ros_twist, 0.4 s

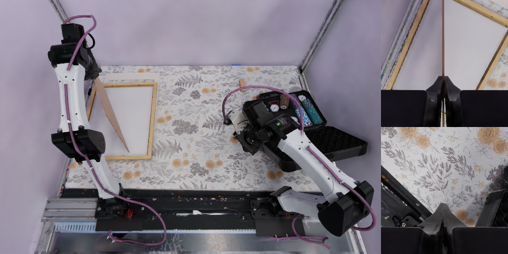R 190 -176 165, 26 32 -91, 77 -64 0, 0. L 426 398 312, 58 29 -76, 45 -89 0, 2. Camera -176 8 954, 50 2 -86, 1 -100 -2

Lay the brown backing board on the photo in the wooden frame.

right_twist: {linear: {x: 0.000, y: 0.000, z: 0.000}, angular: {x: 0.00, y: 0.00, z: 0.00}}
right_gripper: {position: 0.000}
left_twist: {linear: {x: -0.001, y: 0.018, z: -0.003}, angular: {x: -0.02, y: 0.02, z: -0.05}}
left_gripper: {position: 0.000}
